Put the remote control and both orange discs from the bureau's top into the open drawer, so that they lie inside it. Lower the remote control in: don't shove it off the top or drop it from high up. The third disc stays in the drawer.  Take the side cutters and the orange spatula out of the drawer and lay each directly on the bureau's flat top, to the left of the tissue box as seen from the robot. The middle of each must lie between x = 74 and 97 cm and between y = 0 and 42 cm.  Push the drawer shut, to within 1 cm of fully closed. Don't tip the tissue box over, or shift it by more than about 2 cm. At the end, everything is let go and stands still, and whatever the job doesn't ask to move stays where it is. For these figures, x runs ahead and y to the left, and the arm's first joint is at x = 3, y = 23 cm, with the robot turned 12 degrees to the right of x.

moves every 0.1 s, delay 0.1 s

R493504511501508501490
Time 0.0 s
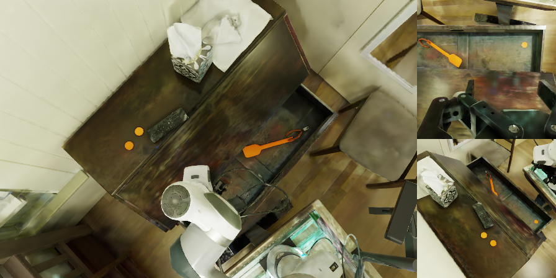C579 R502752253525597500435517426088e577687179

R486508522502516502490
R481511530502519502492
R481510528502519502500
R482508525502519502500
R483508525502518502500
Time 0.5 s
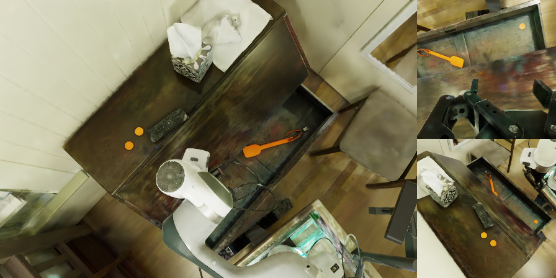C579 R495756265521598497416517448078e570686188

R482509528502519502500
R481509528503519502500
R482508526502519502500
R482509526502519502500
R482509527502519503500
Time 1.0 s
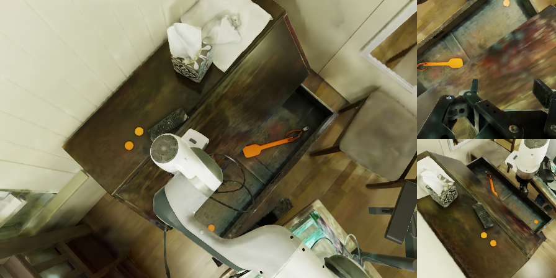C579 R487761279517598494403515481078e562688199

R482509528503518502500
R482509527503518502500
R482509528502519502500
R483509528502519502500
R483508528502519502500
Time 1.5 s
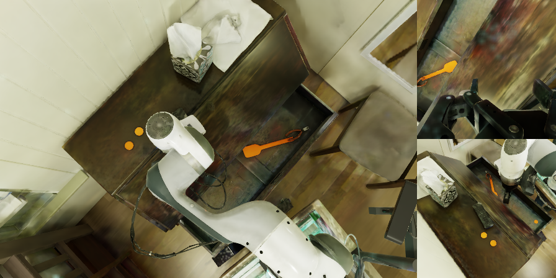C579 R478767293511599494402512517078e554693211

R481508527503519502500
R482509527503519502500
R482510527502519502500
R482510527502519502500
R482510527502518502500
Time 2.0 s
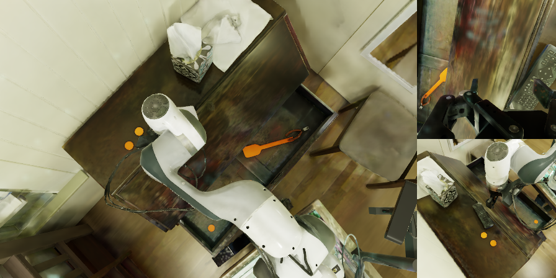C579 R470772307506600496414507550078e548699222

R482512526503518502500
R483512523502517502500
R485510519502515502500
R489508516502512502500
R494503509501506501500
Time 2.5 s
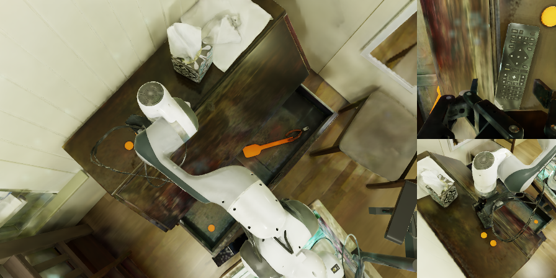C579 R462779319501600499433502574078e541707230

R495503506500503500500
R494503507
R493505508500502500500
R495505507501502500500
R496503505501502501500
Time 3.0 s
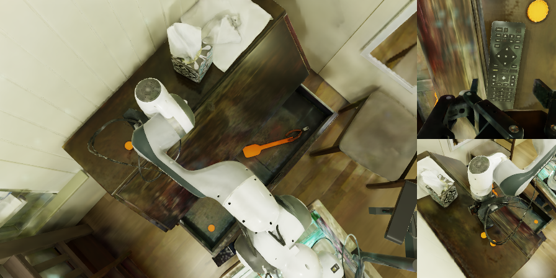C579 R459781322501600499437501578078e538711233

R496502505
R497504505500502500500
R496504506
R497501503
hold
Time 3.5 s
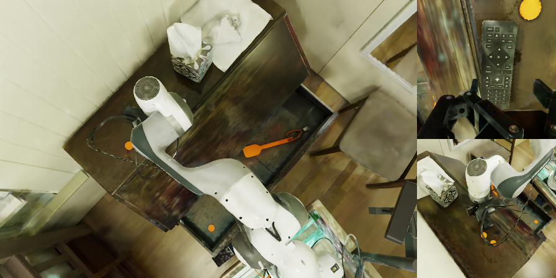C579 R457783325500600500439501579078e537713234

R501498500
hold
hold
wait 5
R501507497500501500500
R502515494
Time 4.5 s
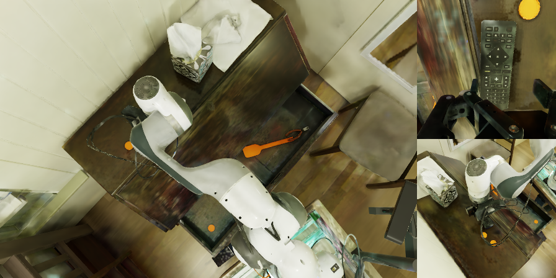C579 R457783325501600500439501580078e537714234

R501513496
R500510497501501501500
R500507498500502501500
R501511496
R501509498
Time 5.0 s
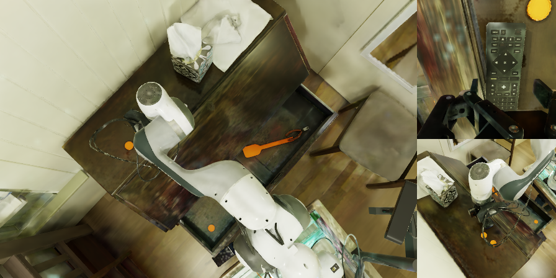C579 R458789322500600499441501581078e538711233

R500506500
R500505500
R499507500
R499508501
R499507501
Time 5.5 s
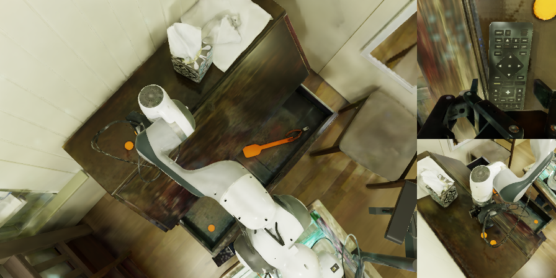C579 R458793322500600499441501581078e538711233

R499505501
R499502501
hold
hold
hold
R499500501500500500460
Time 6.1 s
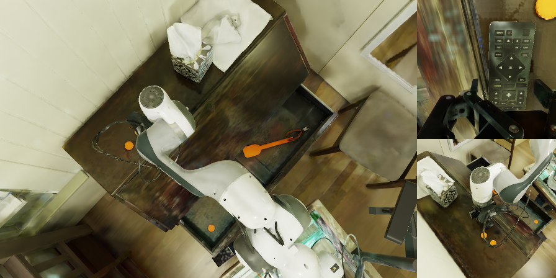C579 R458794322500600499441500581078e538711233

R499501500500500500460
R499501500500500500460
R500501500500500500460
R500500500500500500460
R500500500500500500460
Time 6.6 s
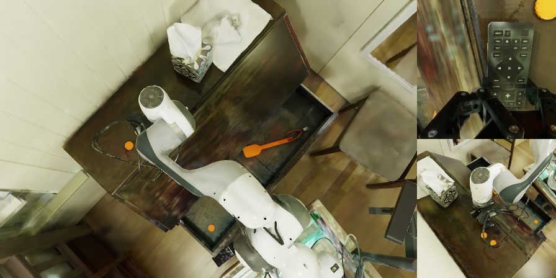C579 R458794322500600499441500581052e538711233

R500500500500500500460
R502487498500500500460
R504474497
R512464490
R518466484
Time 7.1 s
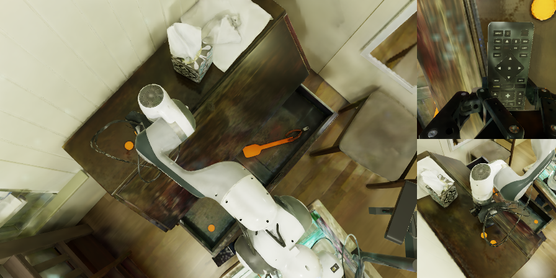C579 R459788321500600500441500581052e539709231

R524486480
R526501478
R525516480
R524519481501499500490
R522521483501498500490
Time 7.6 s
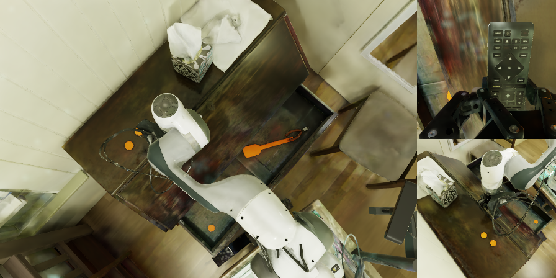C579 R471785312500600499441501581052e548699222

R522522484501497500490
R521524485
R521524485500498501490
R520523485
R521523486500498501490
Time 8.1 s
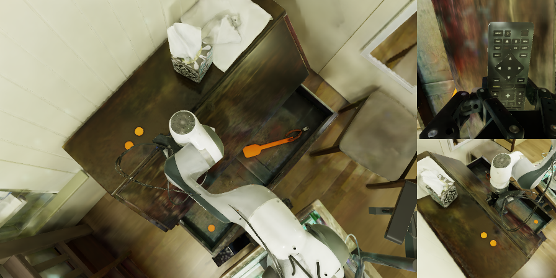C579 R481797304500600499438501579052e554694215

R521523485
R520524485501498500490
R520523485501497500490
R521523485
R521523486500498500490
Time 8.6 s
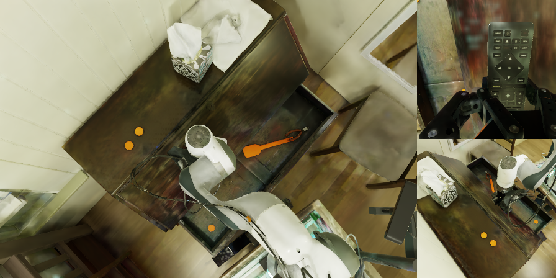C579 R491809296500600500436501577052e557692211

R521523486
R520523486500498501490
R520523485501497501490
R520523484
R520523485501498500490
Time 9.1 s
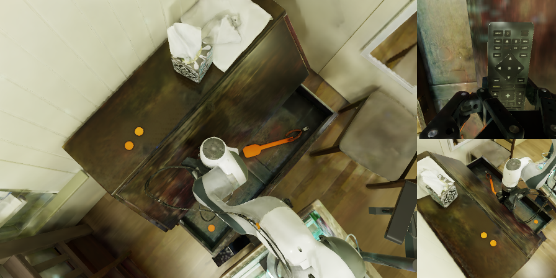C579 R502822289500600499433501574052e560691209

R521523486
R521523487500498500490
R521523485
R520523486501498500490
R520524486501497501490
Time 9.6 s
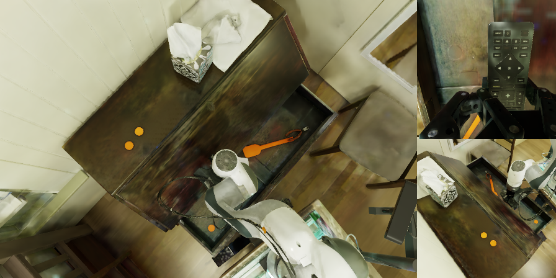C579 R512834281501600499431501572052e561690209

R520524486
R520524486500498500490
R519524486
R519525487500498500490
R519526488501497500490
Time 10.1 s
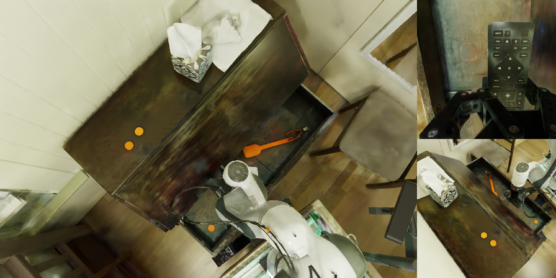C579 R522846274500600499429501570052e560692213

R517527489
R514529490500498500490
R512531492
R510532495
R506533495
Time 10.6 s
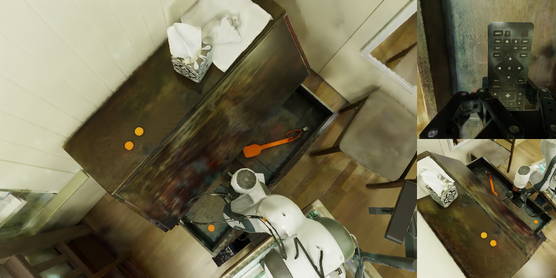C579 R530861268501600499427501568052e555697223

R505534497
R503520500
R501517501
R500515501
R500522499
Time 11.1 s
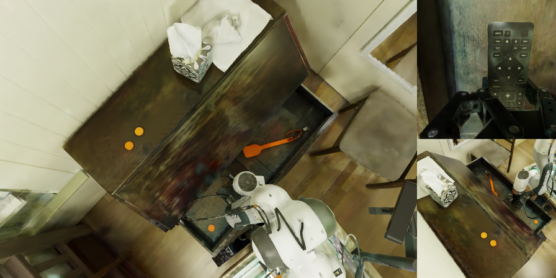C579 R532873267501600499427501568052e550705233

R500516500
R499509501
R499507501
R500510500
R500510500
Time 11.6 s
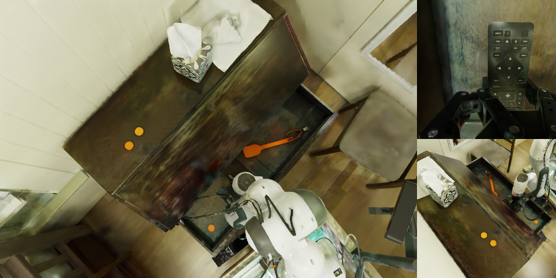C579 R532880267501600499427501568052e547712239

R499507500
R499506500
R499508500
R499507500
R499504500
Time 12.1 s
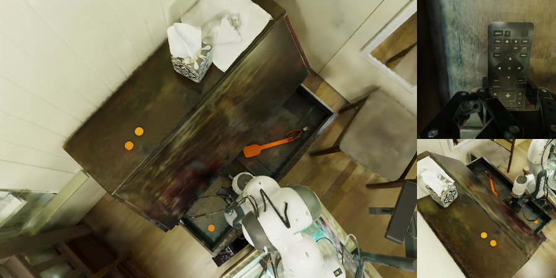C579 R532885267501600499427501568052e545716242

hold
hold
hold
R500499499501499501516
R500498500501500501516
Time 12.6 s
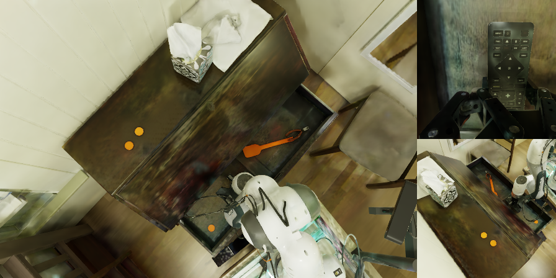C579 R532885267500600500426501568052e545716242

R503484501500501500516
R505470505499501500511
R514472512499502500500
R523487518500504500500
R527503523500505500500
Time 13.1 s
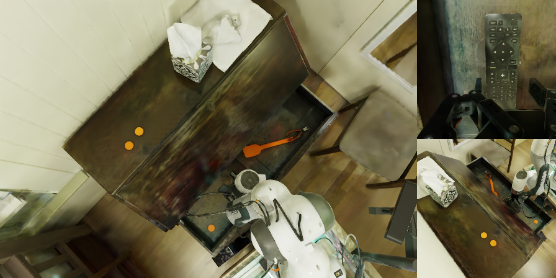C579 R536876271500600500429500570068e551708238

R524504525500504500500
R523501524499504500500
R524501523499504500500
R523502523500504500500
R523502524500505500500
